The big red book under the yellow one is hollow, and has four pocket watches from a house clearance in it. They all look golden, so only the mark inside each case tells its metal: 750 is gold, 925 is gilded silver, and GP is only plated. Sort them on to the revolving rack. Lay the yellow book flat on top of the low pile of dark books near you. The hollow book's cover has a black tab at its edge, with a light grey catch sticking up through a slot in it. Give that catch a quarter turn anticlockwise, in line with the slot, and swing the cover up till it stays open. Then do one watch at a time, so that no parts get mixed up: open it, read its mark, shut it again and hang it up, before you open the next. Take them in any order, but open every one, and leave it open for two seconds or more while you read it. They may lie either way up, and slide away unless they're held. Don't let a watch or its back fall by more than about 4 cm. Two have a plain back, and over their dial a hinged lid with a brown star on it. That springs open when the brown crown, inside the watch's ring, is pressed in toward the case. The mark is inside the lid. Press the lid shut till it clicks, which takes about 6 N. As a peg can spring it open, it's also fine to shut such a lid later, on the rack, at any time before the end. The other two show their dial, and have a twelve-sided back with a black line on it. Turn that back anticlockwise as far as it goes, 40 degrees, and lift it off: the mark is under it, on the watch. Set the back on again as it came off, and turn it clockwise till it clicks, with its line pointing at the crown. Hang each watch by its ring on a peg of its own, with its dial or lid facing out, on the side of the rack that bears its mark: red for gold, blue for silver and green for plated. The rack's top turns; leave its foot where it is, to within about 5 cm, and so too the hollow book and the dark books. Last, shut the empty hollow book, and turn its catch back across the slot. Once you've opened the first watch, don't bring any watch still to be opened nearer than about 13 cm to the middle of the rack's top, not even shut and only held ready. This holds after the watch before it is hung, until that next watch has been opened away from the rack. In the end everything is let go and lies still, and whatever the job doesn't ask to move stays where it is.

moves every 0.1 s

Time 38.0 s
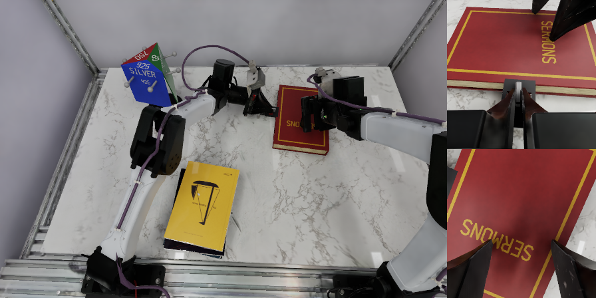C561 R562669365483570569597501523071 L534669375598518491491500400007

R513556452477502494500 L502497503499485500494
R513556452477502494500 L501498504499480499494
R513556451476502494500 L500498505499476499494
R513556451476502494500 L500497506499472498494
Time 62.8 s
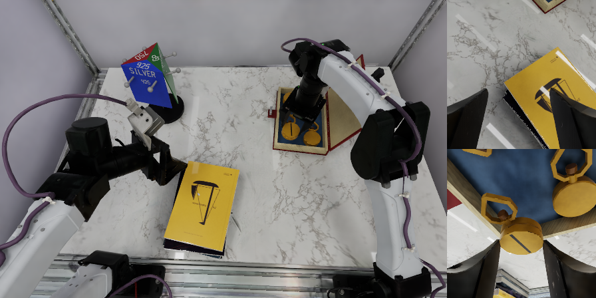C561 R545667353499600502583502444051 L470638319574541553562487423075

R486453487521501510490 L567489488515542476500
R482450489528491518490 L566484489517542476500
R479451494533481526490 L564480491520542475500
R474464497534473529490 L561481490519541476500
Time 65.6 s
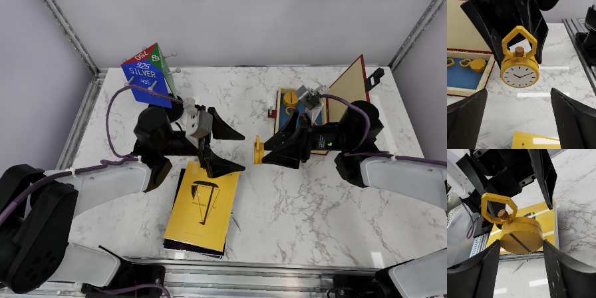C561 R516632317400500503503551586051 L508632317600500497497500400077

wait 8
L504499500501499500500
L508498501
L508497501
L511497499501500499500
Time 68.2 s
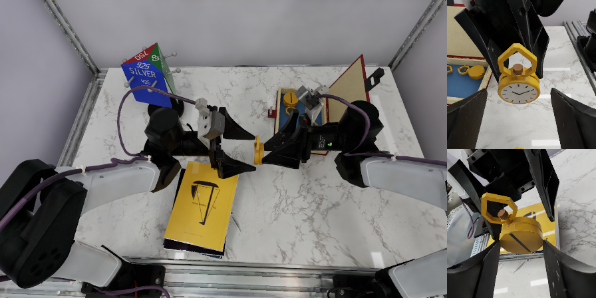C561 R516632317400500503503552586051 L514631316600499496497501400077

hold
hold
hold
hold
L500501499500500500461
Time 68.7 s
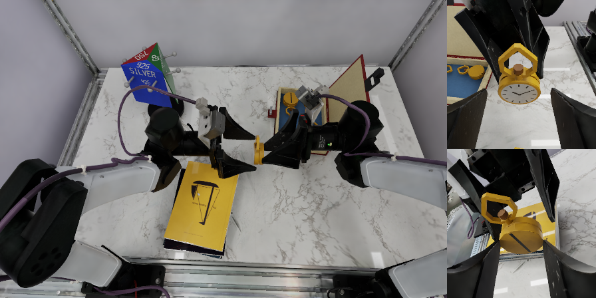C561 R516632317400500503503552586051 L514631316600499497497501400072

L500501499500500500461
L500501499500500500471
L500501499500500500488
L500501499500500500488
L500501499500500500488
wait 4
R500501501508501500490
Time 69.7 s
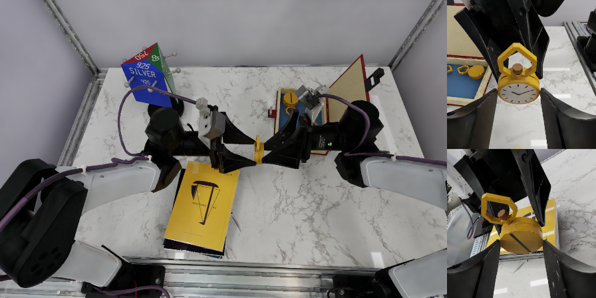C561 R516632317400500503503551586051 L514631316600499497497500400051

R501502502516503499490
R501502501522502499490
R501501500526502499490
R500503499528502499490 L499503499
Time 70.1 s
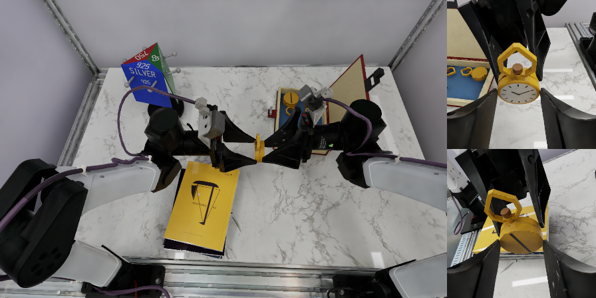C561 R517631317400500504503536593051 L515631317600498498498502400051

R500504497529502499490 L499504498
R500504497529502499490 L499504498
R500505498529502499490 L499504498
R500505498529502499490 L499504498
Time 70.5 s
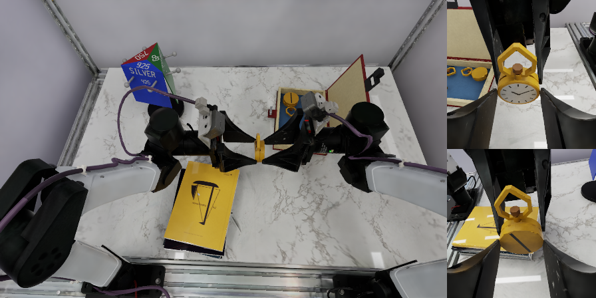C561 R517631317400500503503515599051 L515631317600498498498502400051

R500505498529502499490 L499504498
R500504498529502499490 L499504498
R500504498529502499490 L499504498
R500504497520501500490 L499503498
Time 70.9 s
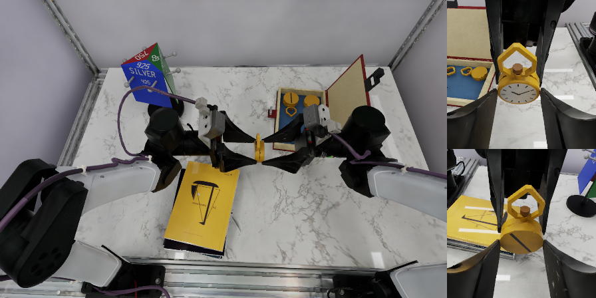C561 R517632316400500503502487599051 L515631317600498498498502400051

R499503496512500500490 L499503498
R503503497505501500490 L499503498
R506502498 L499502498
R508502498501502500490 L499502498
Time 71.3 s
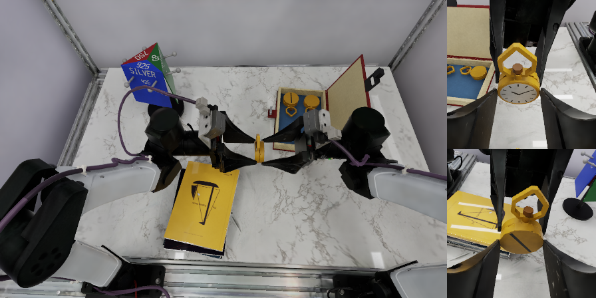C561 R517632316400501502502482598051 L515631317600499498498501400051

R507502497 L499502498
R508502497500501500490 L499502499
R510502498499501501490
R512502498
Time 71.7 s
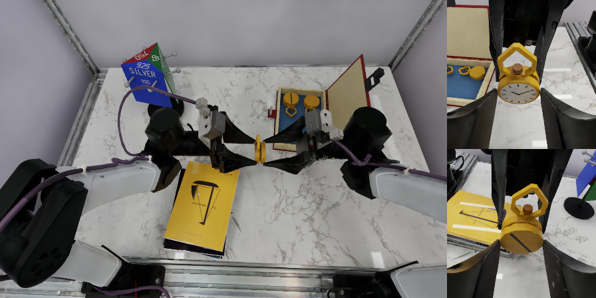C561 R518632316400501502502483598051 L515631316600499497497501400051

R513502497
R513503495
R511508491497499499490 L502490506505498497490
R511513490495498499490 L502487507506498497490
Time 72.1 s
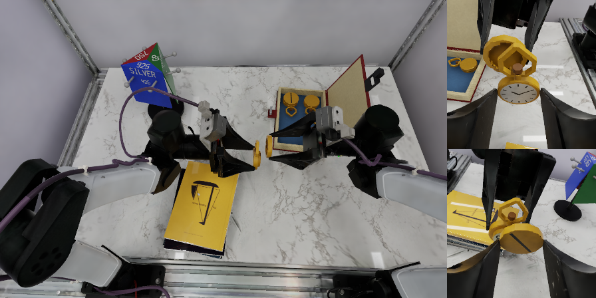C561 R521628318400499505505477597051 L514635314600502496496495400051

R512515490494498499490 L502487507506498497490
R512517490493498498490 L502488507506498497490
R512517490494499498490 L502488507506498497490
R511516490494498499490 L502490506505498498490
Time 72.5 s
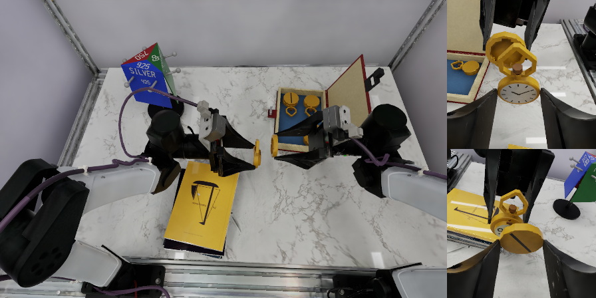C561 R524628318400499504504476597051 L514634315600500496496498400051

R511516490494498499490 L501492505504499498490
R511518490493498499490 L501493504
R511518490493499499490 L501494503
R511518490493499499490 L501497502
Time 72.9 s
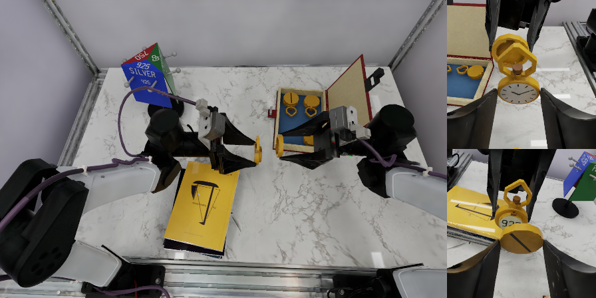C561 R527628318400499504504476597051 L515632316600499497497501400051

R511517490493498499490
R509515490493498499490
R506514490494498499490
R503514490494498499490
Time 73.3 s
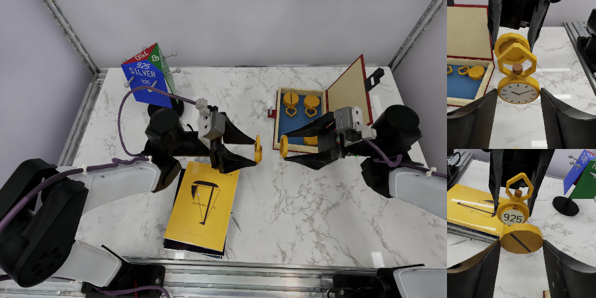C561 R529628317400499504504476597051 L515631316600499497497501400051

R502515490493498499490
R502516491493499499490
R502516492493499499490
R502515493493500499490
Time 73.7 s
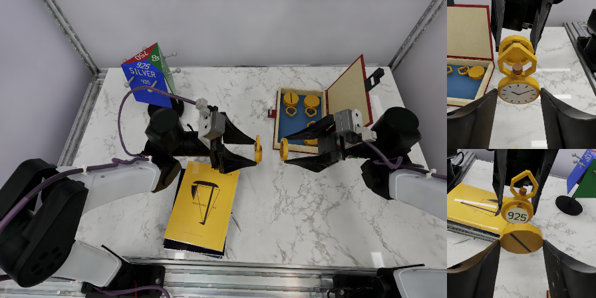C561 R529630316400499503503477597051 L515631316600499497497501400051

R501510495495500499490
R501506498497500500490
R500503500
hold
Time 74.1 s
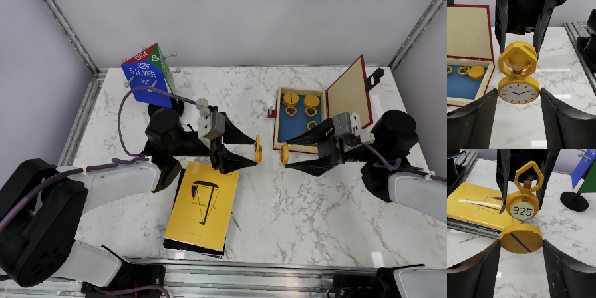C561 R530632315400500503503482598051 L515631316600499497497501400051

hold
hold
hold
hold
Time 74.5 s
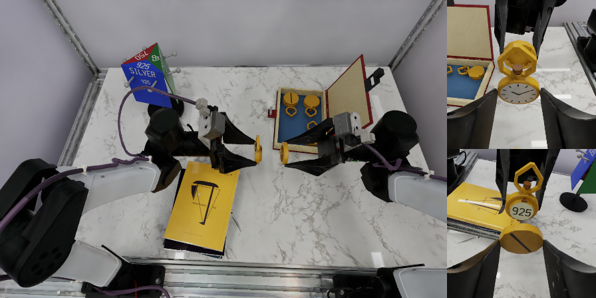C561 R530632315400500503503481598051 L515631316600499497497501400051

hold
hold
hold
hold
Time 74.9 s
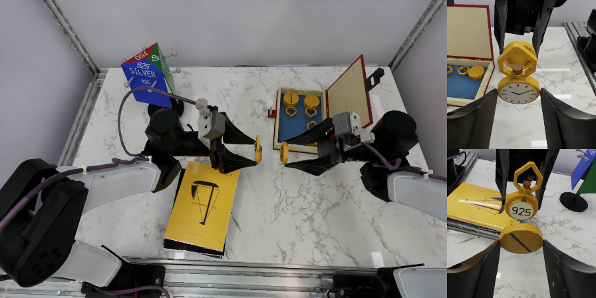C561 R530632315400499503503481598051 L515631316600499497497501400051

hold
hold
hold
hold
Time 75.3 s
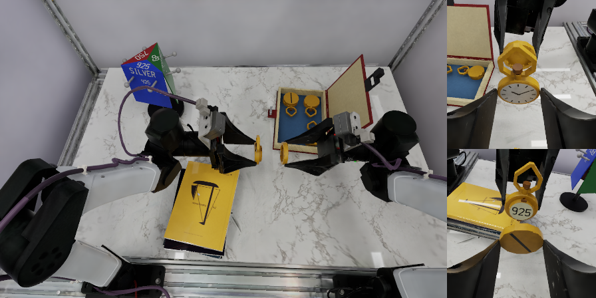C561 R530632315400499503503481598051 L515631316600499497497501400051

hold
hold
hold
hold
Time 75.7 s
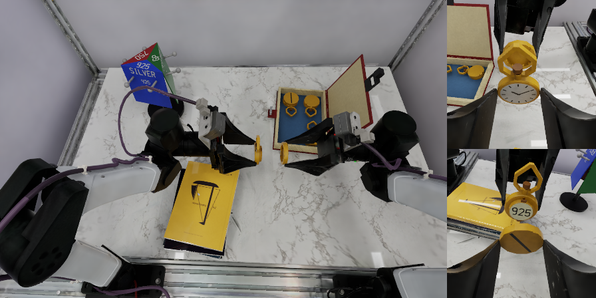C561 R530632315400499503503481598051 L515632316600499497497500400051

hold
hold
hold
hold
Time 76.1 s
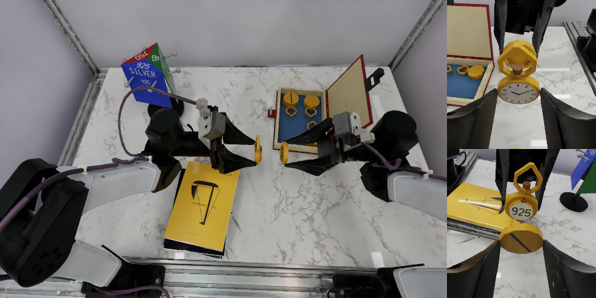C561 R530632315400499503503481598051 L515632316600499497497500400051

hold
hold
hold
hold
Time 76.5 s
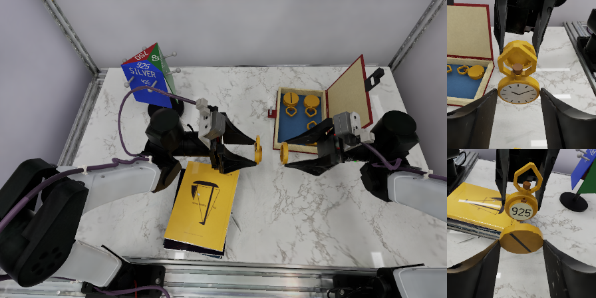C561 R530632315400499503503481598051 L515632316600499497497500400051

hold
hold
R491497504
R483494507501502500490
R478492510501503501490
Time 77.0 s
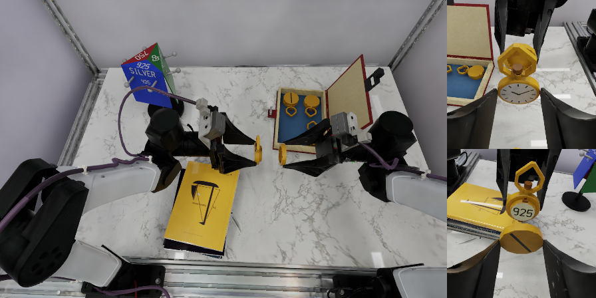C561 R528633315400500502502483599051 L515632316600499497497500400051

R483490511502503501490
R486491512503504501490
R488491511503504501490
R485491508503503501490
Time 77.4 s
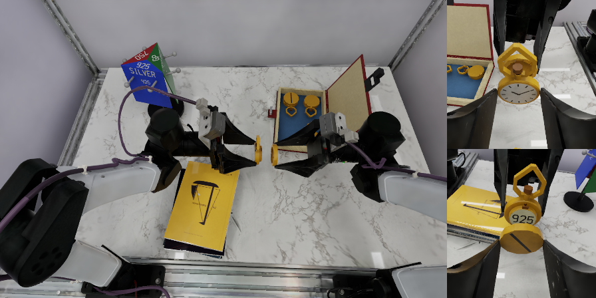C561 R524634315400500503503485599051 L515632316600499497497500400051

R486491508503502501490
R488491508503502501490
R490490508503502501490
R490489506503501501490
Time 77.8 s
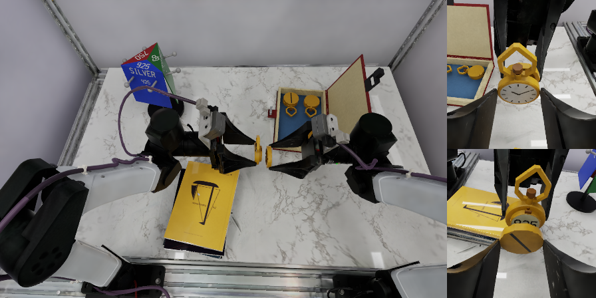C561 R521635315400501503502486599051 L515632316600499497497500400051

R490488505503501501490
R491488505503500501490
R493489505503501501490
R495489506503501501490
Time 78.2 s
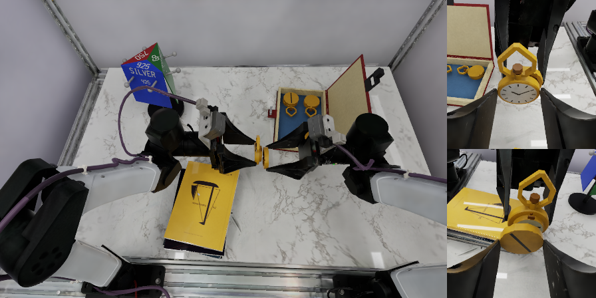C561 R519635314400501502501486599051 L515632316600499497497500400051

R496489507503501501490
R496489507504501501490
R496489507504501501490
R496489507504501502490
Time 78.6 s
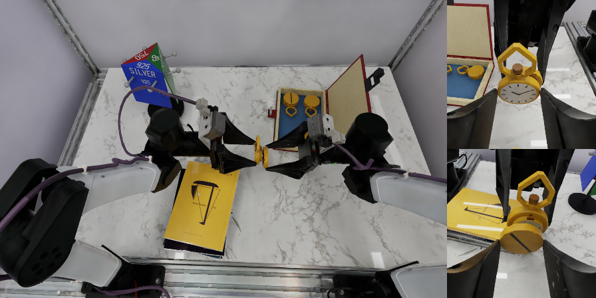C561 R519635314400501502502486599051 L515632316600499497497500400051

R497490506503501501490
R498494504
R499496502
R500498501
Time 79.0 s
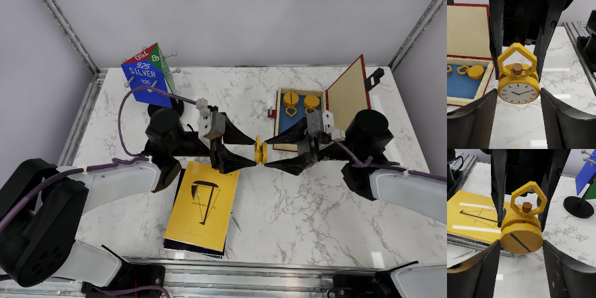C561 R518632316400500503502483599051 L515632316600499497497500400051

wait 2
R499499500
R498499500
R497499500
R497500500
R496500500
R496500500
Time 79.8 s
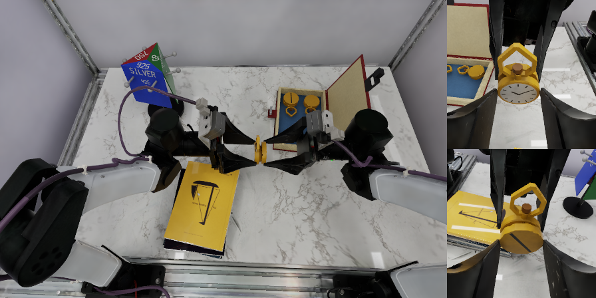C561 R518632316400500503503483599051 L514632316600499497497500400051

R495500499
R494500499
R494500499
R495500498
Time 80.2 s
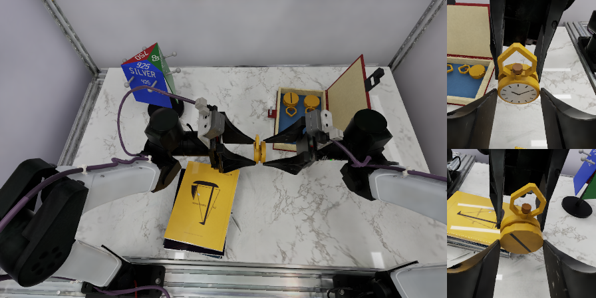C561 R517632316400500504504483599051 L514632316600499497497500400051

R495500498 L501500498
R495500498 L501500498
R496500498 L501500498
R496500498 L501500498
R496500497 L501500498
R496500497
R498503494506499500490
R500506490512498500490
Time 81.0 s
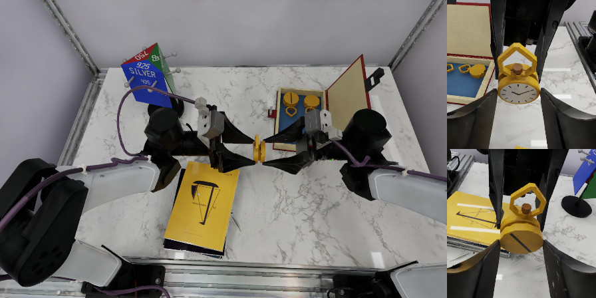C561 R517632317400500504504483598051 L514632317600499498498500400051

R500506490516498500490
R501506489519498499490
R502502494507498500490
R502497498495498501490 L501498498
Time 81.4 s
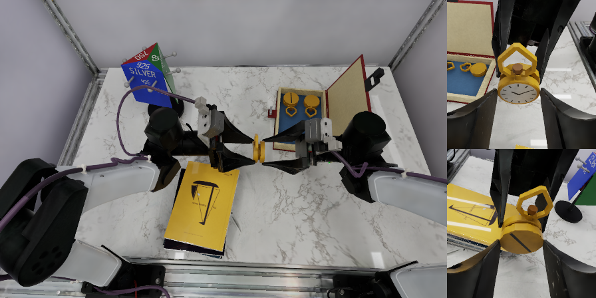C561 R517633316400500504504472596051 L514632317600500499499499400051

R503497499485498501490 L501499498
R503497500480499501490 L501499498
R503497500477499501490 L501499498
R503498499476499501490 L501499498
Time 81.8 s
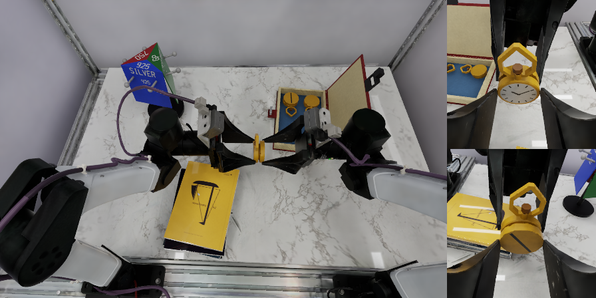C561 R517632317400500504504488599051 L514631317600499498498501400051

R501499498489499501490
R500501496502500500490 L499502500
R500501497504500500490
R499500497507500500490
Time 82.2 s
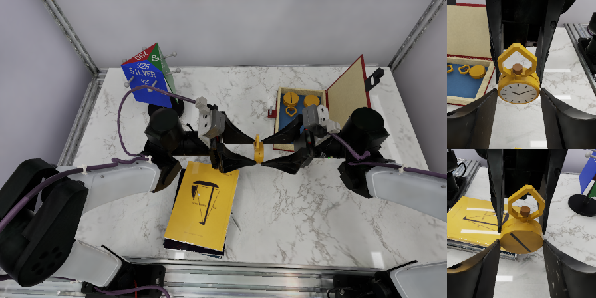C561 R516632316400500503503491600051 L514631317600499498498500400051

R500500498509500500490
R500500498508500500490
R500500498507500500490
R500500497505500500490
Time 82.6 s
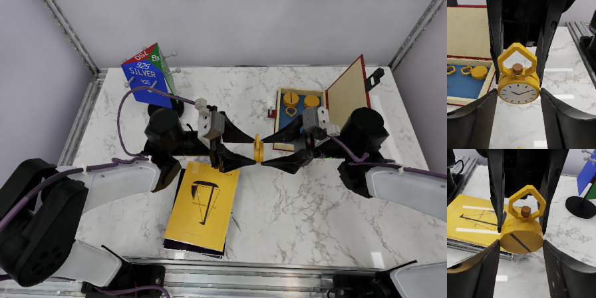C561 R516632317400500502502487599051 L514631317600499498498502400051

R500500497504500500490
R500500497504500500490
R500500497503500500490
R501500497
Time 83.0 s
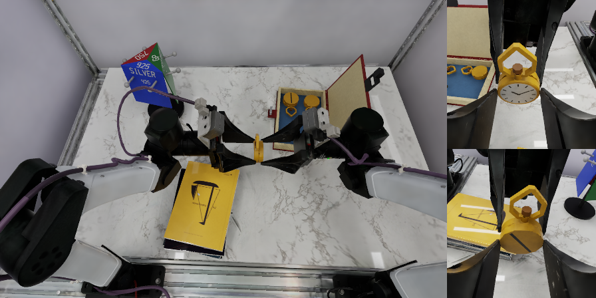C561 R516632317400500502502485599051 L514631317600499498498502400051

R501500497
R501500497
R501500497
R501500498
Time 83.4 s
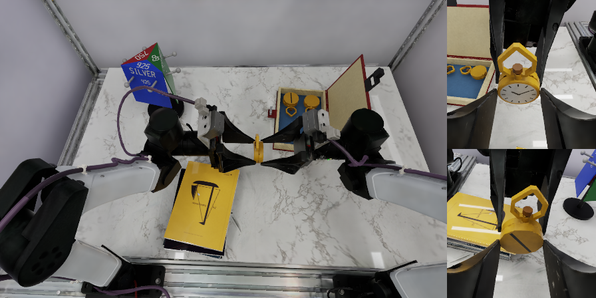C561 R516632316400500503503483599051 L514631317600499498498502400051

hold
hold
R502497503491499501490
R503494506482499501490
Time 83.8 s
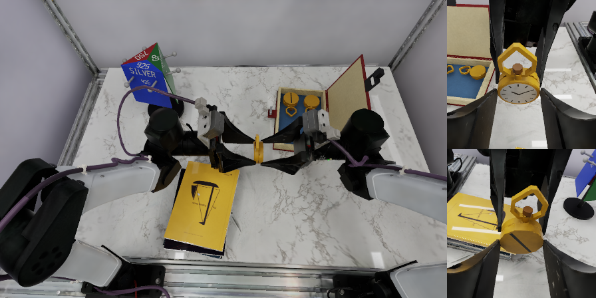C561 R516632316400500503503486599051 L514631316600499497497501400051

R503493507476499501490
R503493509473499502490
R502492510472499502490
R502492510472499502490
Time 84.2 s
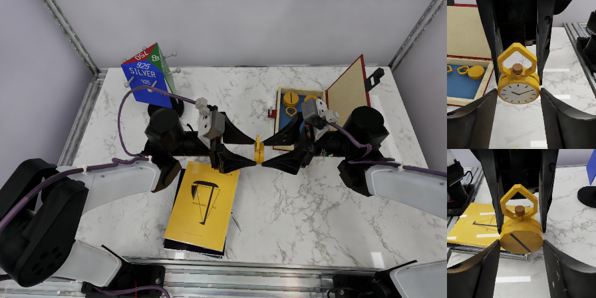C561 R516632316400500503503506600051 L514631316600499497497500400051

R502492510472499502490
R502493510471499502490
R502493510471499502490
R502493510471499501490
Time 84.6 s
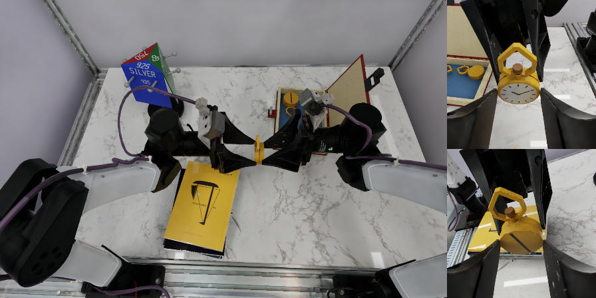C561 R516632316400499503503536593051 L514631316600499497497500400051

R502493510471500501490
R502493510472500501490
R500497506478500501490
R499501502486500500490
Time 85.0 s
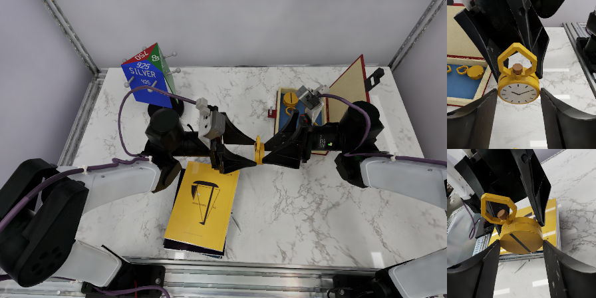C561 R517632317400500503503553585051 L515631316600499497497500400051

R499501503490501500490
R499501502490500500490
R499501502490500500490
R499501502490500500490
R499501502490500500490
R499501502490500500490
R499501502490500500490
R499501502490500500490
R499501502490500500522
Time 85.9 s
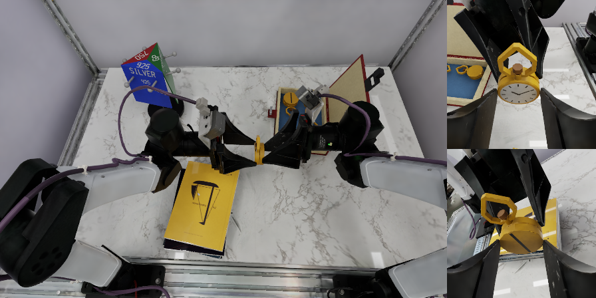C561 R517632317400499503503554584052 L515632316600499497497499400051

R499501502490500500522
R499501502492500500519
R501501505495501500500 L500497502
R502502506 L500496502
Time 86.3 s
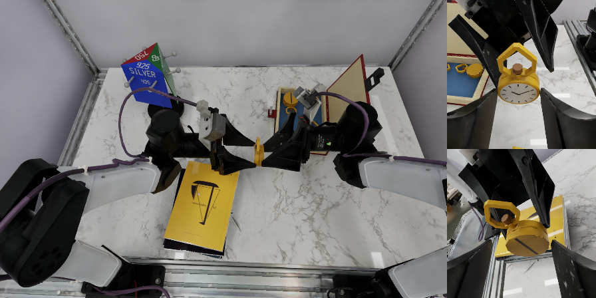C561 R516632315400500502502561579071 L514633315600500497497500400051

R502502506 L500496502
R501499506 L500496502
R501497504503501500500 L500496502
R500497503504500500500 L500496502
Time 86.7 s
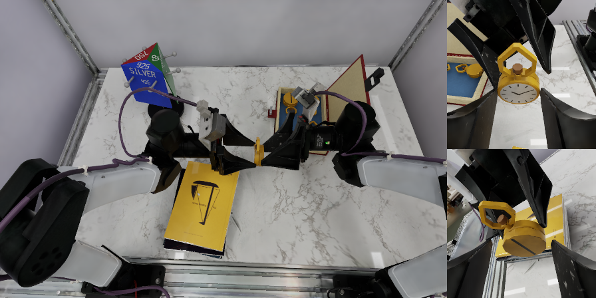C561 R516633316400500502502562578071 L514633315600500497497500400051

R514499496501499499500 L500496502
R527500489499498499500 L500496502
R535501499500501496500 L500496502
R536502507501504493500 L500496502
